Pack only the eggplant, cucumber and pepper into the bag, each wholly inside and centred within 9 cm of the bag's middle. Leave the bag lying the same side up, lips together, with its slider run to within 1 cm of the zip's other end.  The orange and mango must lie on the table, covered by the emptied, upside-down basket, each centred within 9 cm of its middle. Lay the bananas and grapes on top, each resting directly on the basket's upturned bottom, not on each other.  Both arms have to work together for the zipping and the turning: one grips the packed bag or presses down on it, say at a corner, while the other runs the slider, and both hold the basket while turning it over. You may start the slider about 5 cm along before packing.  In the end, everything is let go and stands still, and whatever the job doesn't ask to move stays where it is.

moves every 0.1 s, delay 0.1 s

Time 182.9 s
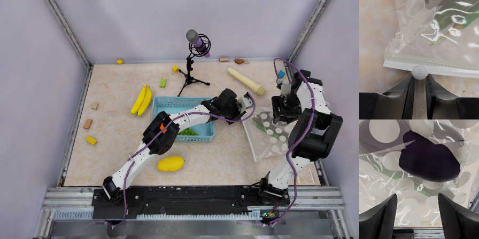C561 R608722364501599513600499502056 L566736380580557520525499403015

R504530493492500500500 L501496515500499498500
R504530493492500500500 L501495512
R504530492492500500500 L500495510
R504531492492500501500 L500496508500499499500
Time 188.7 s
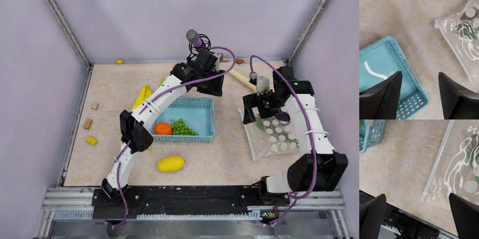C561 R566695354464588531589522540087 L528689382548577542587466463056

R496510500495502504500 L444555452460454523507
R497511499495501503500 L443552454464453523510
R497510499495501502500 L441548453468452524506
R498510499495501502500 L437546453472451525511
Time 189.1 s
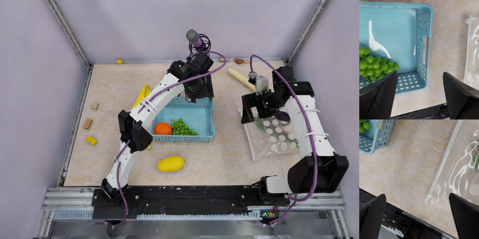C561 R565695354462587530589524539087 L514697378520591536596474512067

R499507500496501501500 L434539452477451525507
R500505500 L432534453483450525511
L431532455487450525506
L448526462489463521505
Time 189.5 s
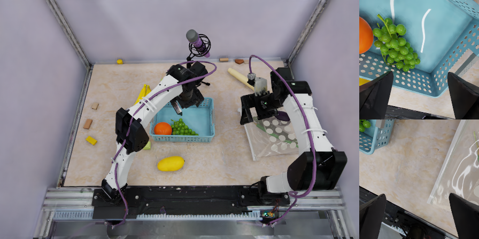C561 R565697354462588528589527538087 L497706371490596527582492557080

L465521468490477516500
L480516472490489512500
L484515470488495511500
L486513469488497510500
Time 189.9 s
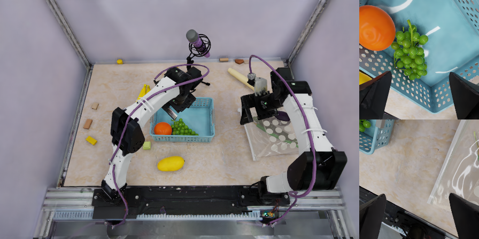C561 R565697354462588528589527537087 L492708371481595526570495571080

L487512469487499510500
L486512470488500510500
L488508474489501509500
L490507478491501507500
